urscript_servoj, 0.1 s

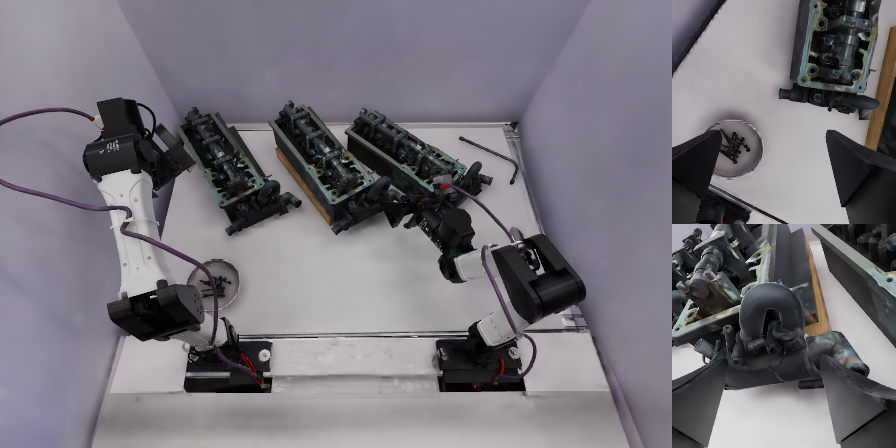R joints 20 91 22 68 -13 24, 364 -117 146, 84 54 -1, 49 -76 -42, 77. L joints 17 85 106 -73 -5 -25, 318 404 311, 55 26 -80, 63 -75 19, 86. Camera -169 40 963, 49 0 -87, -1 -100 -1
servoj([0.3464, 1.5812, 0.3895, 1.1897, -0.2283, 0.4216]) # right
rq_move(30) # right
servoj([0.2984, 1.4913, 1.8442, -1.2729, -0.0791, -0.4291]) # left
rq_move(2) # left

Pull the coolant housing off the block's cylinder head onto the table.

servoj([0.3392, 1.6153, 0.4242, 1.1956, -0.2497, 0.4270]) # right
rq_move(29) # right
